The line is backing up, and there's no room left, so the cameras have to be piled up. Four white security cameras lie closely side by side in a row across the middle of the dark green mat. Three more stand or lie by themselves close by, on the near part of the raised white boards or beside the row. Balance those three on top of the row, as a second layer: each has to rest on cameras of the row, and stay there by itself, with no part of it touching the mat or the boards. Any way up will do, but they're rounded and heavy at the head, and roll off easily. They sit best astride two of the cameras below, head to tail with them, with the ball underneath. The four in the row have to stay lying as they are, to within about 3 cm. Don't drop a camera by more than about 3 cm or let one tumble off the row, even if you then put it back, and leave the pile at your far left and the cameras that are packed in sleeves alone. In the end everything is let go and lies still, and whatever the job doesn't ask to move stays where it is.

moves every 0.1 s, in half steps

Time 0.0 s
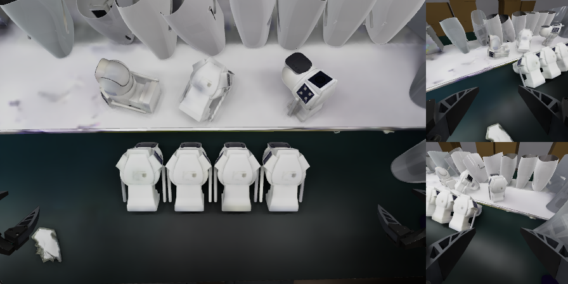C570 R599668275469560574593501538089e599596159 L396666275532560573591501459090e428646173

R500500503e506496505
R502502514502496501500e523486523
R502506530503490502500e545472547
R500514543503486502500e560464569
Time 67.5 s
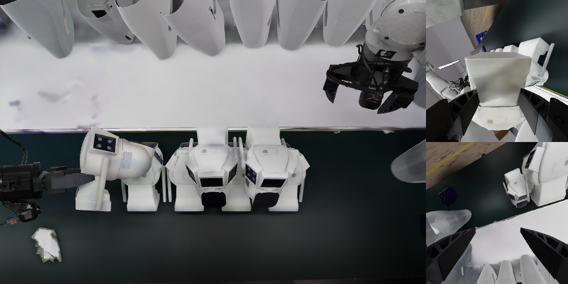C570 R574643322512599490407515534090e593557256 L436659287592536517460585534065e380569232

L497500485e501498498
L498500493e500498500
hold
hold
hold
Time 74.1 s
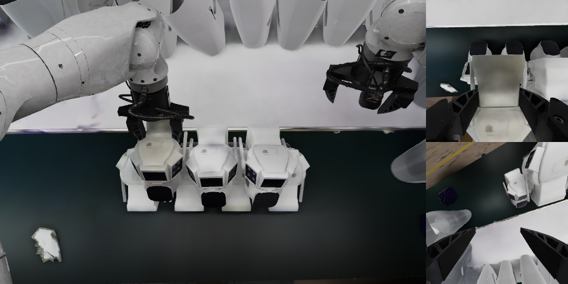C570 R574643322512599490407515534090e593557256 L468669309501592461600498499065e427572278

L499510502
L498510499
L498510493
L499510492
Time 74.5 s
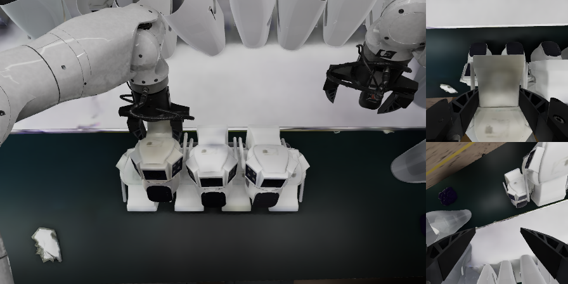C570 R574643322512599490407515534090e593557256 L468670309501592461600499499065e427573278

L499510492
L498510493
L498508493
L496506495
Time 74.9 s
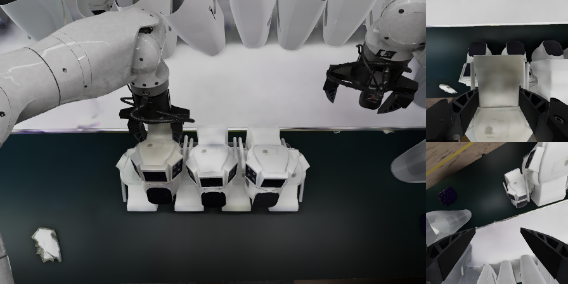C570 R574643322512599490407515534090e593557256 L468671308501592461600499499065e427573278

L498504496
L498502496
L498502496
hold
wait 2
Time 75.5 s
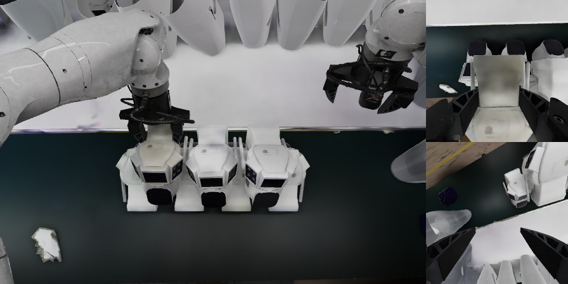C570 R574643322512599490407515534090e593557256 L468671308501592460600499499065e427573278

L498502499499500502525
L499500502499500502525
L500500500500500500522
L500500500500500500505
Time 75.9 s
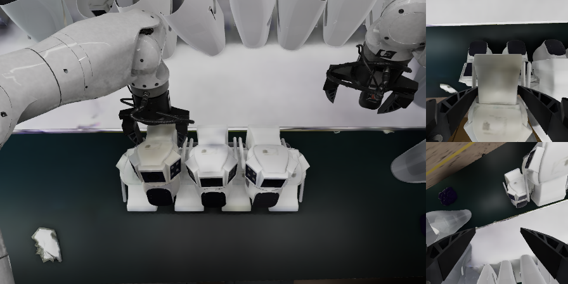C570 R574643322512599490407515534090e593557256 L468672308500592460600499499088e427573278

hold
hold
hold
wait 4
L503474520509500507500e512476497
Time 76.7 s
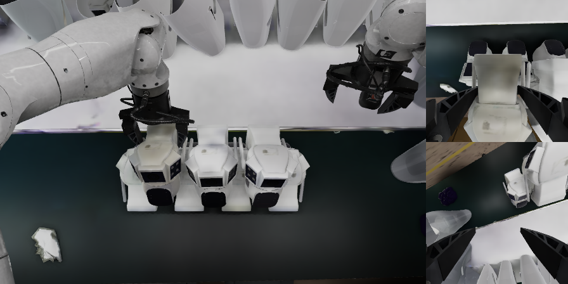C570 R574643322512599490407515534090e593557256 L468671308499592461600500499089e429571278

L504412561528496522500e537426488
L504356586543494533500e558386474
L502366572538496529500e552400469
L500430533519498515500e526450482
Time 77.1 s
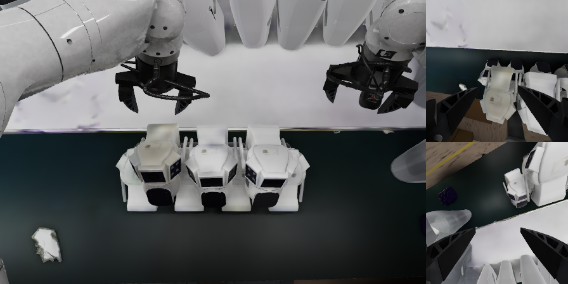C570 R574643322512599490407515534090e593557256 L468649321483597482598518505089e436556274

L499482507
hold
hold
hold
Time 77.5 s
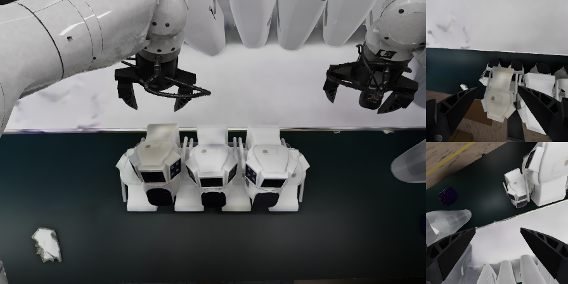C570 R574643322512599490407515534090e593557256 L468648322482597483598519505089e437555274

hold
hold
hold
hold
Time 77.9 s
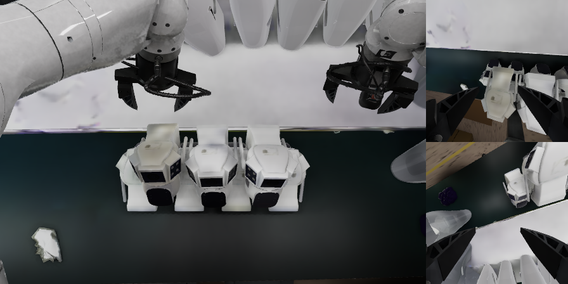C570 R574643322512599490407515534090e593557256 L468648322482597483598519506089e437555274

hold
hold
hold
hold
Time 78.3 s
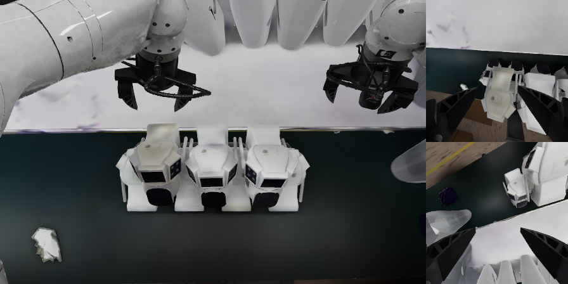C570 R574643322512599490407515534090e593557256 L468648322482597483598519506089e437555274

hold
hold
hold
hold
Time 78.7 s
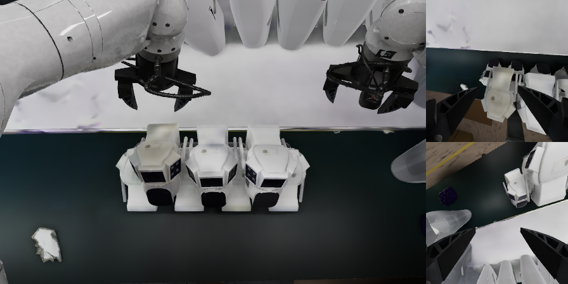C570 R574643322512599490407515534090e593557256 L468648322482597483598519506089e437555274

done
